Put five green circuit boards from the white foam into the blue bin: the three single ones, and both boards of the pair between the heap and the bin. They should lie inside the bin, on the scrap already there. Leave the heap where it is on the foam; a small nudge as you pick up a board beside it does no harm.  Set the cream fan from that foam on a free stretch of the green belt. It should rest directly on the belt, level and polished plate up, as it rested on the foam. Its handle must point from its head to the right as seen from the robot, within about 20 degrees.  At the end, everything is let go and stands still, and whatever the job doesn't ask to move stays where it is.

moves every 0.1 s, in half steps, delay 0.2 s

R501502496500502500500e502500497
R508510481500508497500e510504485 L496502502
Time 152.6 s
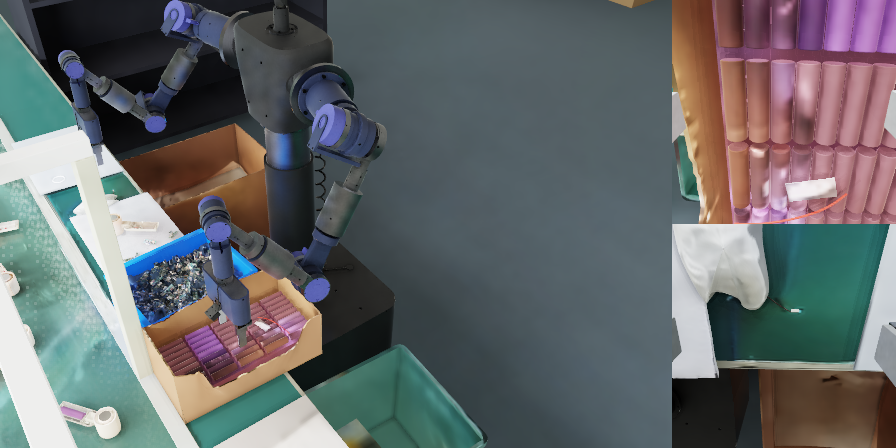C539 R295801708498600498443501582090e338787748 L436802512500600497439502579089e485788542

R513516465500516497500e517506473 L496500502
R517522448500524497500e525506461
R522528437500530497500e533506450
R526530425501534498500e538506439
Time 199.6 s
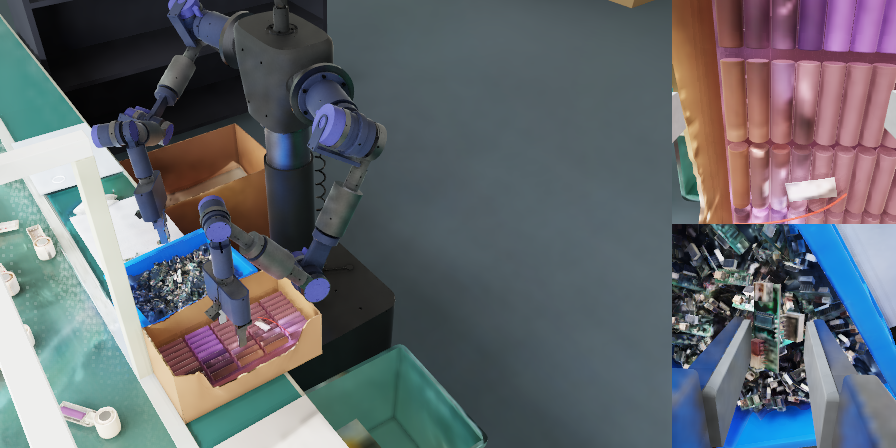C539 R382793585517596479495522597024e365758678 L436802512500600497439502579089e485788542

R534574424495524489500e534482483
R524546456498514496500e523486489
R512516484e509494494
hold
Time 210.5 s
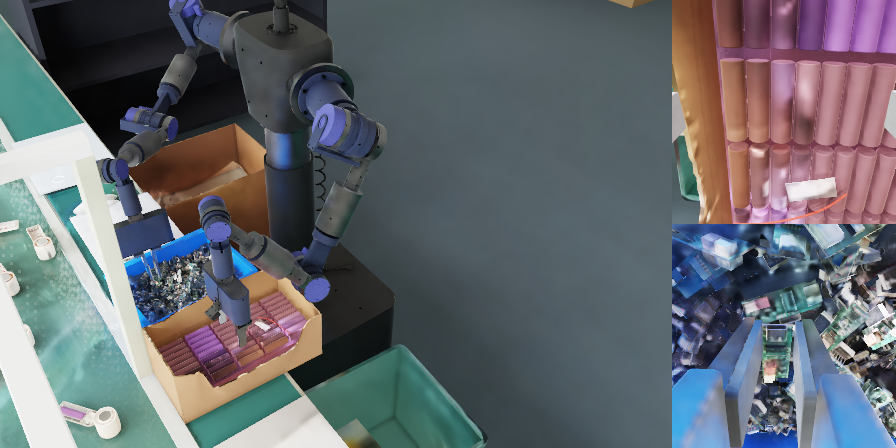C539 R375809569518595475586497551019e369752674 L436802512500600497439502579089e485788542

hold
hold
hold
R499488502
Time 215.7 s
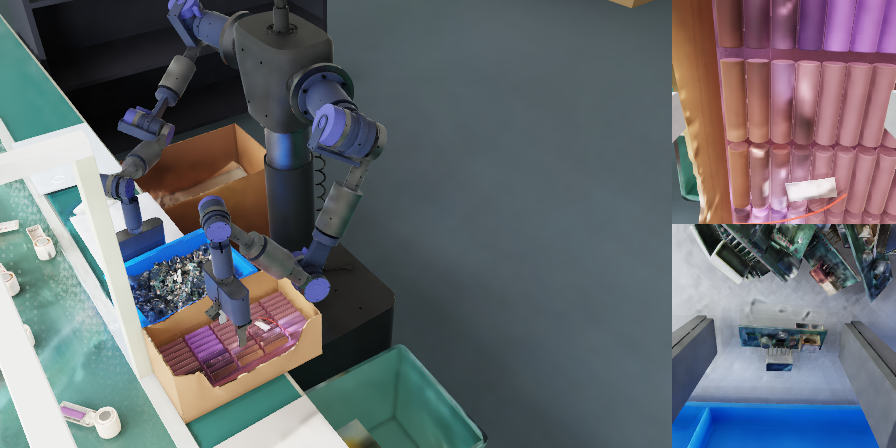C539 R359831592497600497575504567055e364761680 L436802512500600497439502579089e485788542

R508504503501500498491
R502498501500500500491
R500500500500500500491
R500502500500500500491
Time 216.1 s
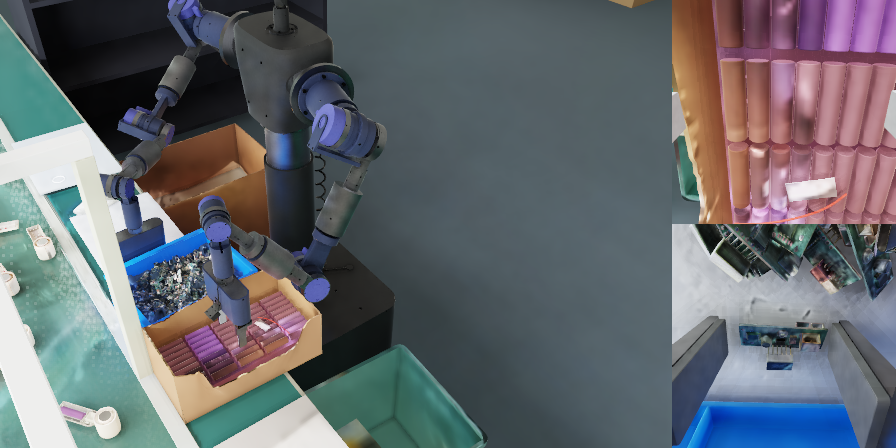C539 R359831592497600497575504567044e364761680 L436802512500600497439502579089e485788542

R500500500500500500491
R500500500500500500491
R500500500500500500495
R500500500500500500495
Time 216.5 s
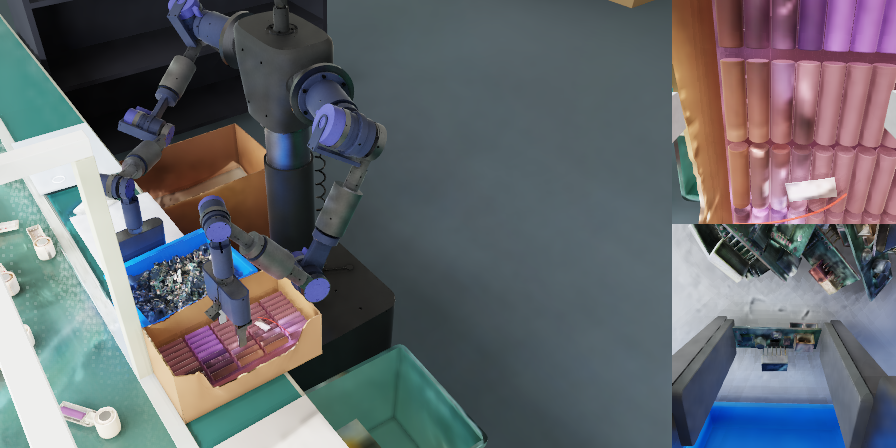C539 R359831592497600497575504567038e364761680 L436802512500600497439502579089e485788542

R500500500500500500495
R500500500500500500506
hold
hold
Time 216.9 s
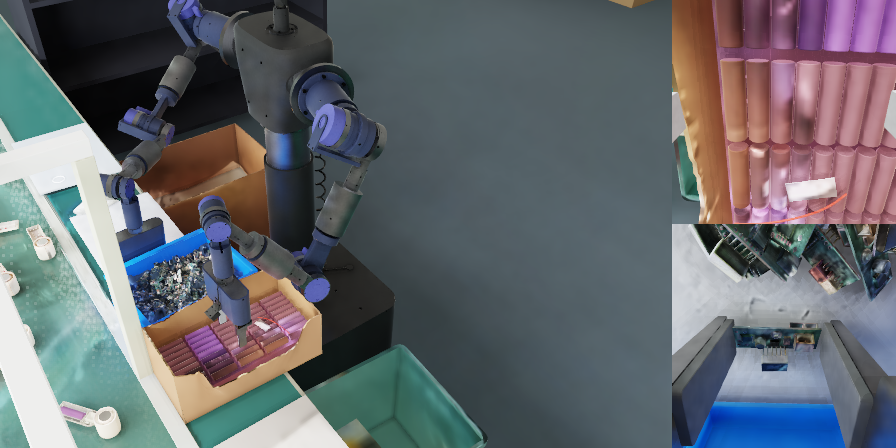C539 R359831592497600497575504567039e364761680 L436802512500600497439502579089e485788542

R500488500
R500476500
R500456500
R501438498
R503420495493500495500
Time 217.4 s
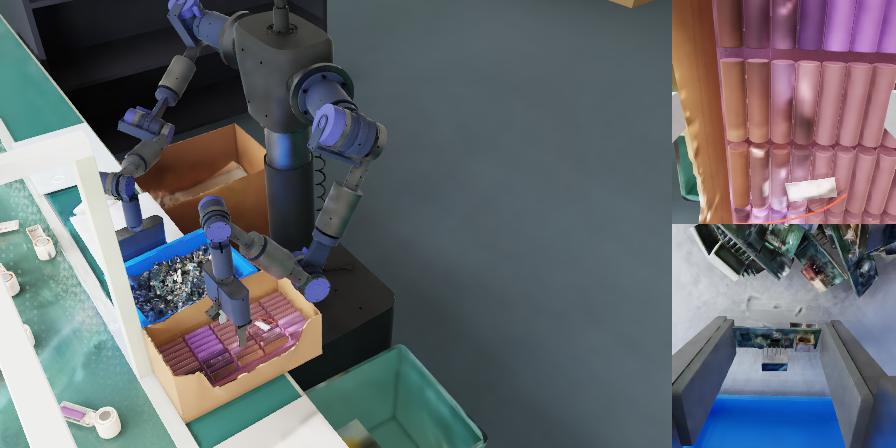C539 R359828592497600498574504567039e363760680 L436802512500600497439502579089e485788542

R506406492488500489500
R506404487486500488500
R508404486485500490500
R514406480485500490500
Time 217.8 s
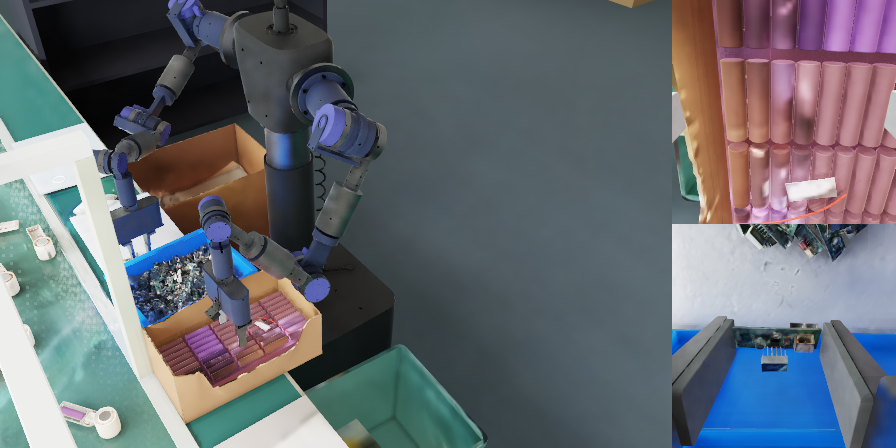C539 R360810591502600492574504567039e361758679 L436802512500600497439502579089e485788542

R519408474486500488500
R523424467486500488500
R525440464485500490500
R514470480492498494500
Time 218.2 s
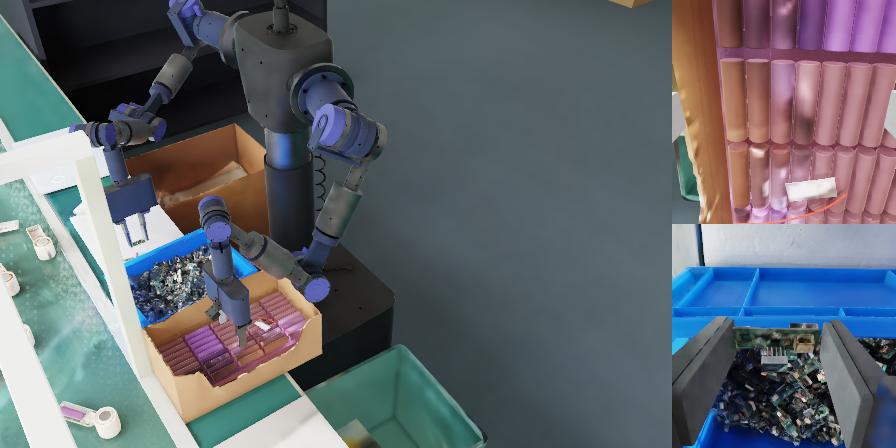C539 R363791586511598481575504566039e358754677 L436802512500600497439502579089e485788542

R503492495
hold
hold
hold
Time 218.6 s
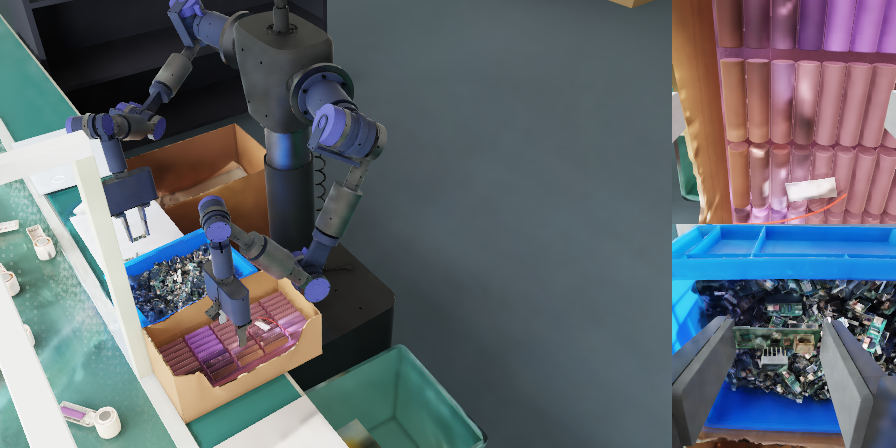C539 R366785582514596476575505566039e359752676 L436802512500600497439502579089e485788542

R506510487497500498500e504502501
R525538459493500493500e516506499
R543572430488498489500e528508498
R556594417485498487500e538510498
R562598424485500487500e538510498
R553586442488502489500e533508499
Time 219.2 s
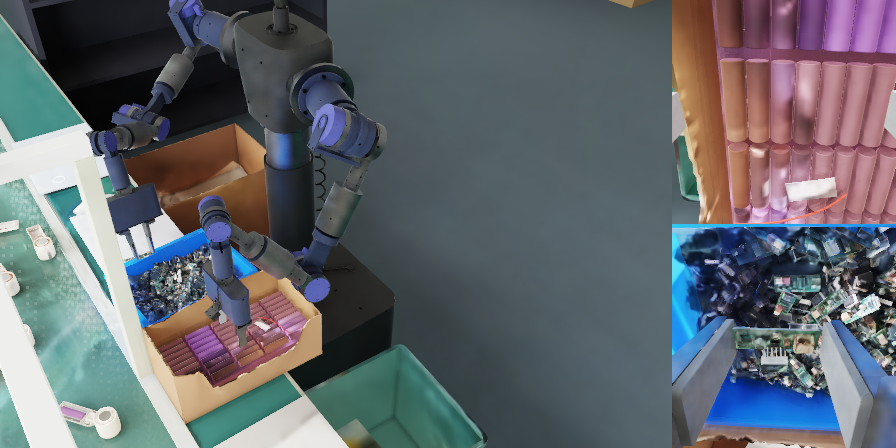C539 R372795571520593470575506566039e363753676 L436802512500600497439502579089e485788542

R534554465493502495500e523504499
R514520488e508500499
R504504498
hold
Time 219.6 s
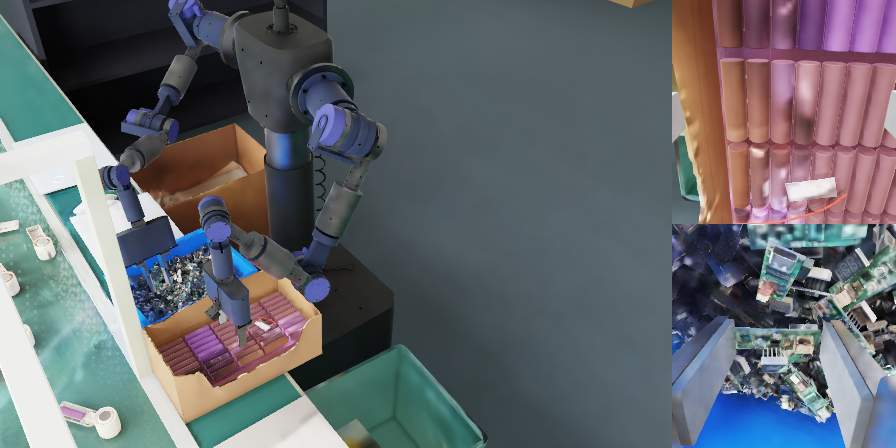C539 R381811561525590463576505565039e369755675 L436802512500600497439502579089e485788542

hold
hold
R500500500500500500514
R500500500500500500514
hold
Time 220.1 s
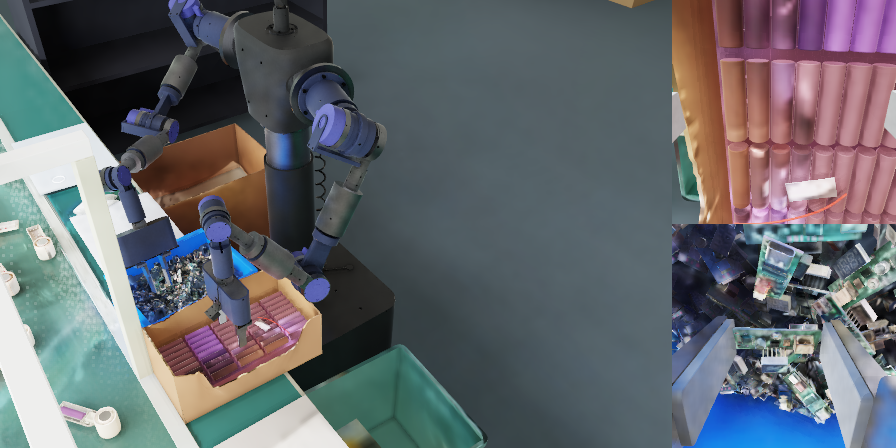C539 R381811561525589463575505565043e369755675 L436802512500600497439502579089e485788542

hold
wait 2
R499488502
R499476502
R493458507
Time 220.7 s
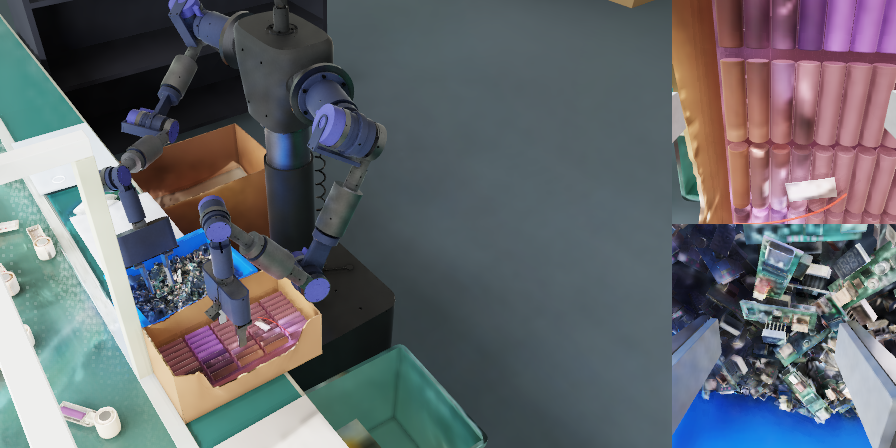C539 R381811561525589463575506566052e369755675 L436802512500600497439502579089e485788542

R488444514
R478432528
R470426542
R462428549
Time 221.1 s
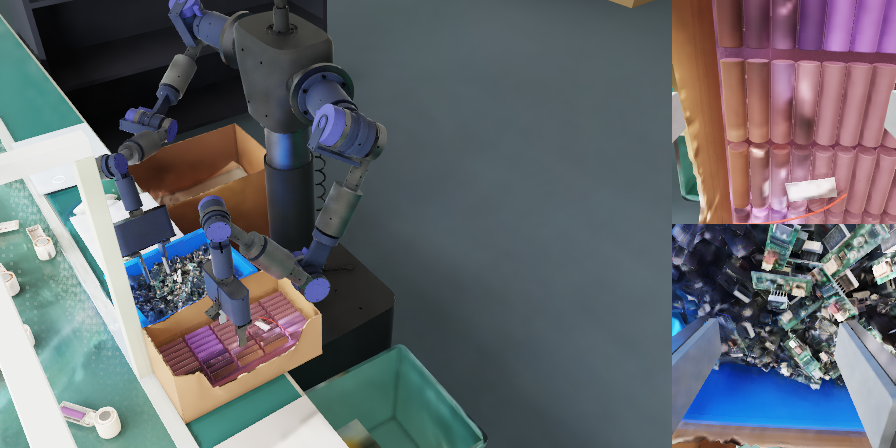C539 R380800563525589463575506566052e367754676 L436802512500600497439502579089e485788542

R458438556e453514521
R459452554e453512521
R461462548
R479480527
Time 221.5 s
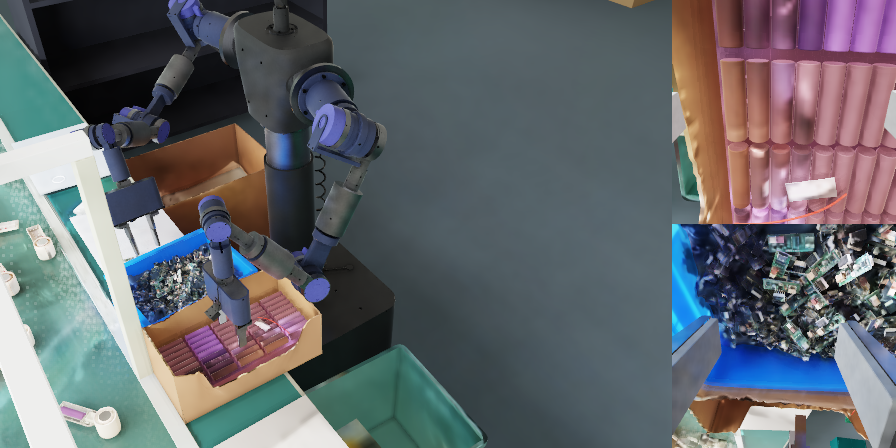C539 R372785574526589463575506566052e360757679 L436802512500600497439502579089e485788542

R494496505
hold
hold
hold
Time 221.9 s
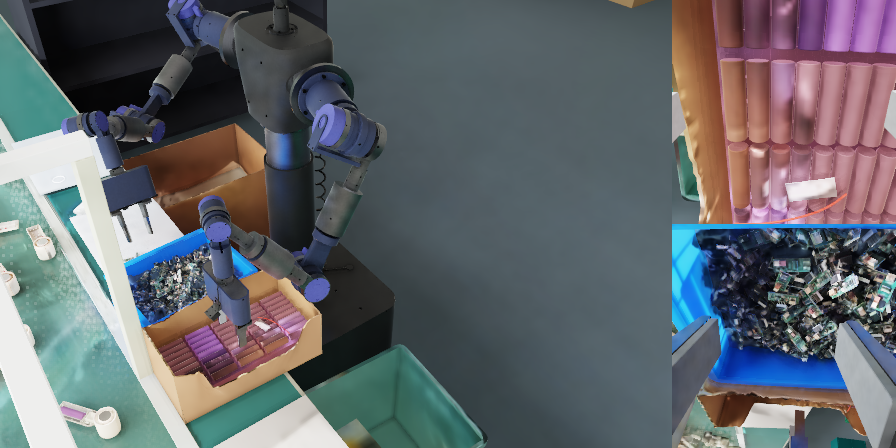C539 R368781579525589463575506566052e356758681 L436802512500600497439502579089e485788542

hold
hold
hold
hold
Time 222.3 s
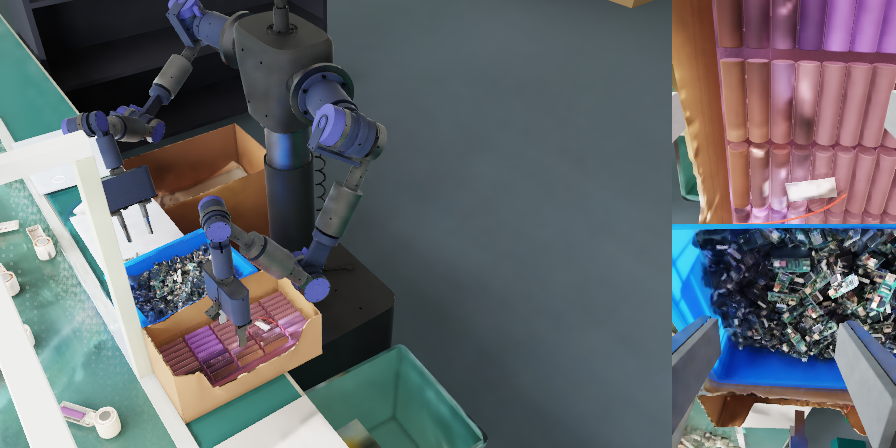C539 R368781579525589463575506566052e356758681 L436802512500600497439502579089e485788542

hold
hold
hold
hold
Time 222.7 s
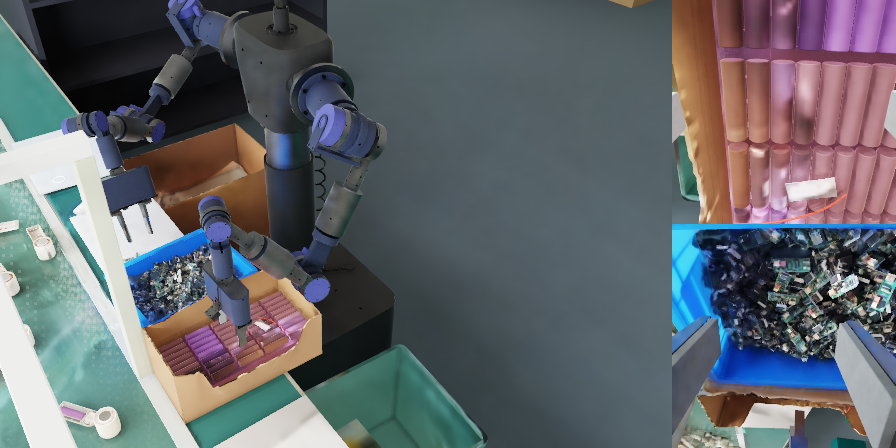C539 R368781579525589463575506566052e356758681 L436802512500600497439502579089e485788542

hold
hold
hold
hold
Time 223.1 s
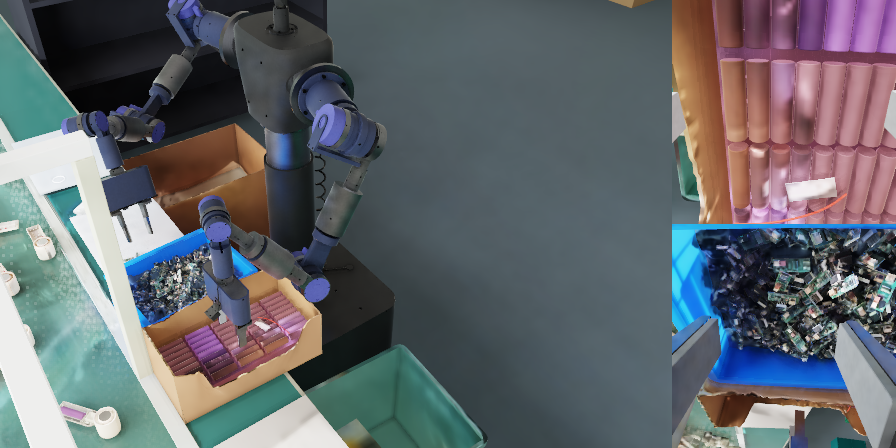C539 R368781579525589463575506566052e356758681 L436802512500600497439502579089e485788542

done
